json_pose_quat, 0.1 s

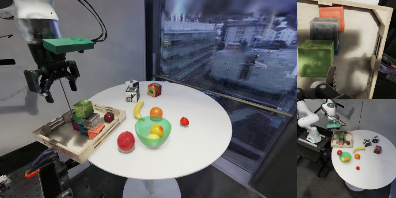R 311 45 238, -1 0 -100, -87 -50 1, 88. Camera 260 -417 429, 60 64 -48, 72 -69 -1
{"arm": {"position": [0.311, 0.045, 0.238], "rotation": [0.003, 0.865, -0.501, -0.006], "gripper": 0.088}}

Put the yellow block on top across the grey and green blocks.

{"arm": {"position": [0.292, 0.040, 0.243], "rotation": [-0.002, 0.872, -0.490, 0.003]}}
